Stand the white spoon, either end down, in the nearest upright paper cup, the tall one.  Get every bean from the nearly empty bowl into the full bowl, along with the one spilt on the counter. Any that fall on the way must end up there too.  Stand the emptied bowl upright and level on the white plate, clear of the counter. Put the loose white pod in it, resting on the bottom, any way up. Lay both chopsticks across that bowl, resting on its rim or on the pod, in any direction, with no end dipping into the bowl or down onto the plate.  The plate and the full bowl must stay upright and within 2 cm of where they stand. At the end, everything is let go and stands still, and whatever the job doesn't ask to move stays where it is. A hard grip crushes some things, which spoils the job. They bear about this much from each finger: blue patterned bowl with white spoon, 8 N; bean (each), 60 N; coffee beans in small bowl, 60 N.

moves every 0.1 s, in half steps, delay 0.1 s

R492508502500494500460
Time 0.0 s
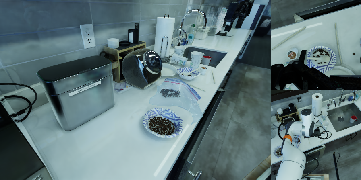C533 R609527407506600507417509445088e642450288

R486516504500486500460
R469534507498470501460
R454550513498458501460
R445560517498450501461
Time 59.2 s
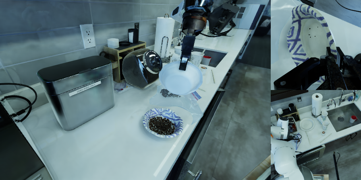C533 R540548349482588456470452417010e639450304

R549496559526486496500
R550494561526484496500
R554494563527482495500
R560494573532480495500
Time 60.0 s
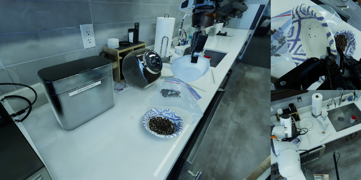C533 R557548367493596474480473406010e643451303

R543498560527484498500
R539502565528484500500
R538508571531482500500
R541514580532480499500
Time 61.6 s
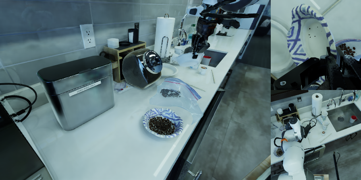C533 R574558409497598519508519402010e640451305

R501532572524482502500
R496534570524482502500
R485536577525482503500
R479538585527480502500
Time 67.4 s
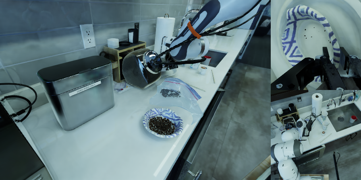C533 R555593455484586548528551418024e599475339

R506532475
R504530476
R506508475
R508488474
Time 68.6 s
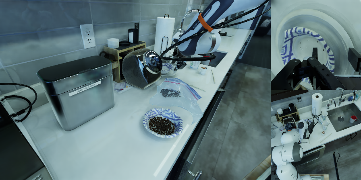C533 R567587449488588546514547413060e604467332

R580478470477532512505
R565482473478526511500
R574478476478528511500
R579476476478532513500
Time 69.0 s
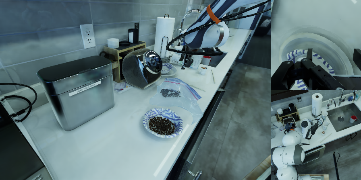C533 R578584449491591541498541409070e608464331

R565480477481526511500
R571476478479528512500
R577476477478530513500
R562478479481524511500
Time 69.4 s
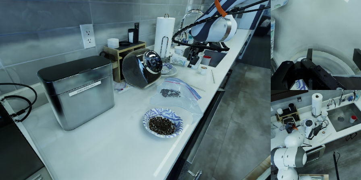C533 R589582449492593535481533408070e613462330

R569474482479526512500
R572472485478530513500
R560476487481526511500
R566474498481528511500
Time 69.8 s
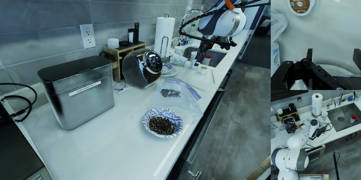C533 R600580448492595529465524409070e617460329

R570474504479532512500
R557478505481526511500
R562480518481528511500
R560486527481528511500
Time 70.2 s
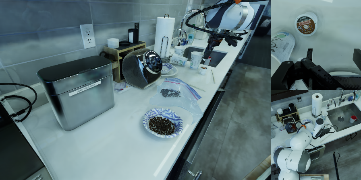C533 R610577449491597523450515415070e620460330

R555492530482526509500
R551504535483522506500
R541512534484520505500
R536518532484518505500
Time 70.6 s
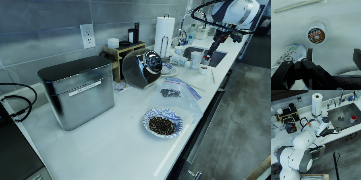C533 R619574452489598518438507422070e621462333

R529518529486514504500
R523516523488510503500
R515516517492506502500
R506518510492504502500
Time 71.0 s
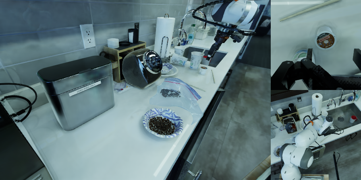C533 R623576456488598515433503426070e620465338

R501520506494502501500
R500522504494500501500
R500522504494500501500
R500518504
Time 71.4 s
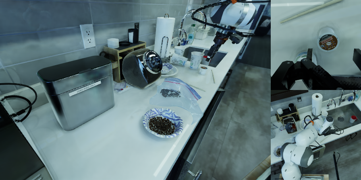C533 R623579457489598514431502427070e619466340

R500512504
R502506503
R502504503
R502502503
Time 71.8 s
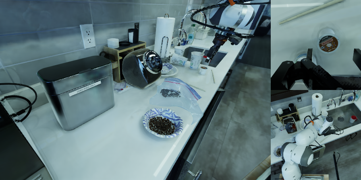C533 R623580457489598513431502427070e619467341

hold
hold
hold
hold
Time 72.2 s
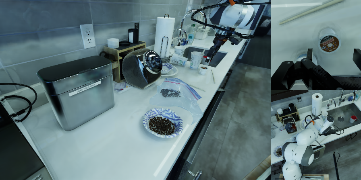C533 R624581458488598512431500428070e620468342

hold
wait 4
R500510500
R498522501
R495540503
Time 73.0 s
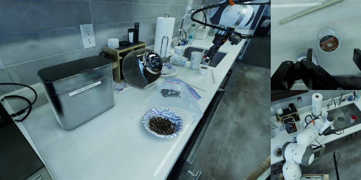C533 R623581458488599512431500427070e619468342

R491552505
R492544510
R495542515
R497536518507500500500
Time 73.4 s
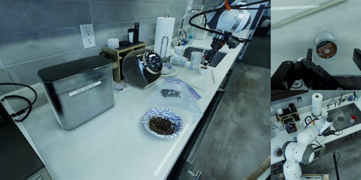C533 R622587456488599509431498427070e618470345

R498530520507500500500
R500526519507498500500
R499522517507498500500
R499520517507498500500
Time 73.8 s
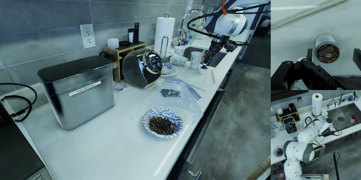C533 R621592457488599509431498427070e617472347

R500514516507500500500
R500516516507500500500
R500516516507500500500
R500516516507500500500
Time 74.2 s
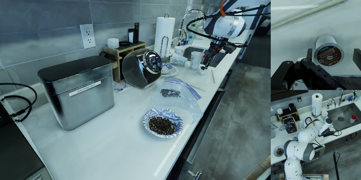C533 R621594457487599509431498427070e617474348

R499512514507498500500
R501508513507498500500
R501504513507498500500
R501502513507500500500
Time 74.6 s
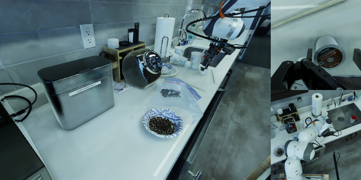C533 R621596458487599509431497427070e617474349

R503500512507500500500
R503502512506500499500
R503502510506500499460
R501502506504500500460
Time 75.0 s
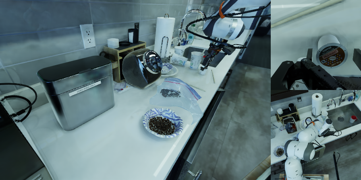C533 R621596459487599511431499427068e617475349

R500502500502500499460
R501502497500500500460
R500500496500500500460
R500500496500500500460
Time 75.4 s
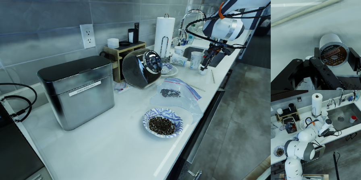C533 R621596460487598512431500427050e617475349

R500500496500500500460
R500500496
R500500496
R500500496
R500500496
R500500496
R500500496
R500500496
R500500496
R500500496
R500500496
R500500496
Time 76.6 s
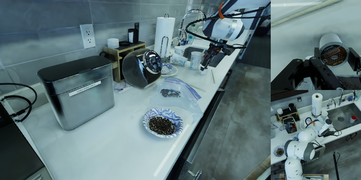C533 R621596460487598512431500427050e617475349

R500500496
R503486493
R505470492
R503430489
R500390488
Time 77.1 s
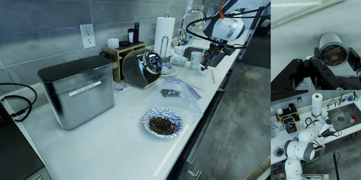C533 R621595459487598513431500427050e617473347

R473388486499504498490
R445400482497510499490
R428426481495514499490
R417456482493514497490
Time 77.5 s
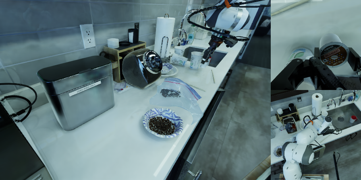C533 R616582459486598515431501428050e618469342

R417474487492516495490
R418482491494518494490
R419482497494518494490
R419482505497518495490
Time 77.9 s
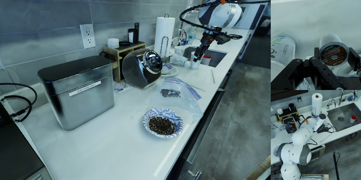C533 R601579456486598514426499432050e615467339

R418480512497518495490
R417480524499518494490
R415484533499518494490
R413490538498518492490
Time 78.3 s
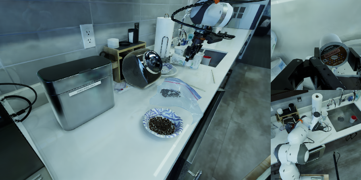C533 R587578455486598514422498438050e611467338

R413498545498518492490
R413502550497518490490
R414504554497518490490
R414506559497518490490
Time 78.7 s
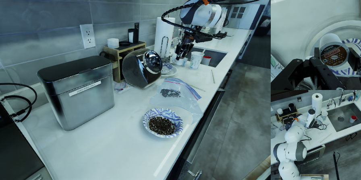C533 R573577457486598515418497443050e606471339

R415506560498518489490
R414508563498516489490
R416520562498516489490
R423530558498516489490
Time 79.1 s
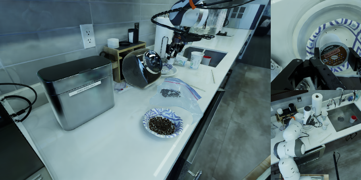C533 R560579463487598516414497449050e600478343

R441530549498512489490
R463540539499510491490
R481542530498506492490
R491540524498506492490
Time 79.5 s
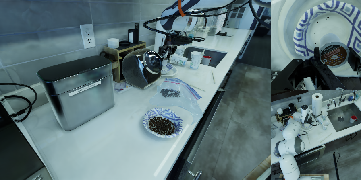C533 R552585467490598516412498453050e595487348

R495534522499504494490
R495528522500504496490
R492522521
R493518523
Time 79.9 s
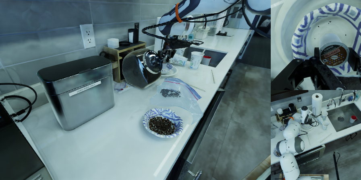C533 R552591467491599514412499453050e594490349

R491512524
R491512524
R491514524
R490514522
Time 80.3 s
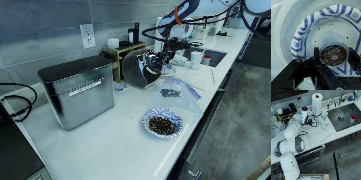C533 R552593467492599514412499453050e593491350

R490510522
R490504522
R490500522
R490498522
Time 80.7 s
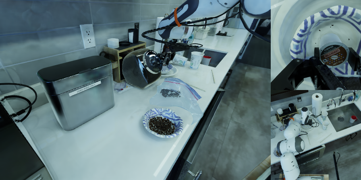C533 R552594467492599514412500453050e593492351

R489498521
R491498517
R495496510
R498496504
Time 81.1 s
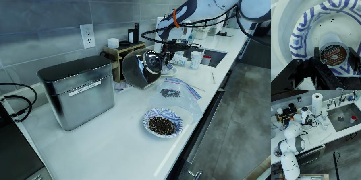C533 R551595470492598516411500455050e593494352

R501496497
R503496493
R505496492
R506498494
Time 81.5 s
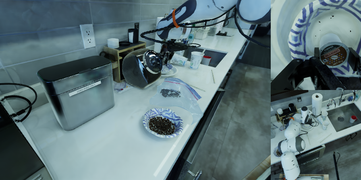C533 R550595470492598516411500455050e593495352

R504498495
R502498496
R502498496
R501496497
R501496497
R501496497
R501496497
R501496497
R501498497
R501498497
hold
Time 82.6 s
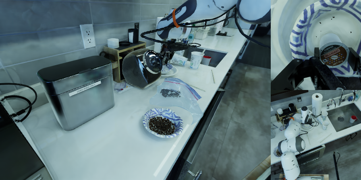C533 R551594470493598516411500455050e593495352

hold
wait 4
R501502497500500500514
R501502497500500500514
R501500497500500500514
